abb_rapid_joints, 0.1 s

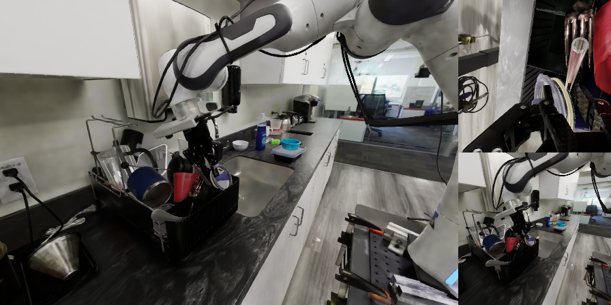R joints -4 36 28 -85 -11 98 104, 582 194 192, -33 -4 -94, 93 16 -34, 32. Camera 247 570 441, 54 -77 -34, -82 -58 0
MoveAbsJ [-4.5,36.1,28.1,-84.8,-11.5,97.9,104.1], vmax, fine, tool0;
g_MoveTo 31.8;

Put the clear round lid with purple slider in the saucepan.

MoveAbsJ [-4.9,34.6,28.1,-87.5,-12.3,100.6,104.5], vmax, fine, tool0;
g_MoveTo 32.4;
